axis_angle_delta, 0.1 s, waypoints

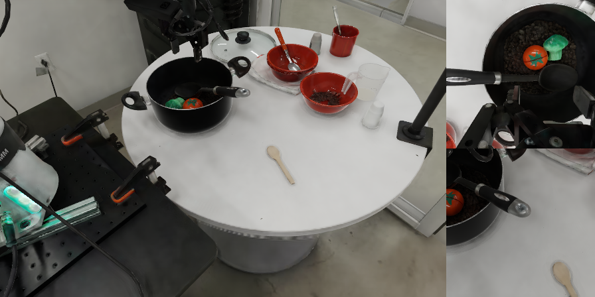R 475 83 196, 0 0 -100, -15 99 0, 70. Camera 61 -480 617, 45 49 -75, 70 -71 -4

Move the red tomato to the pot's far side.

position: -0.8 -0.1 -2.9; rotation: 0.44 0.74 0.51 0.3; gripper: 7.0
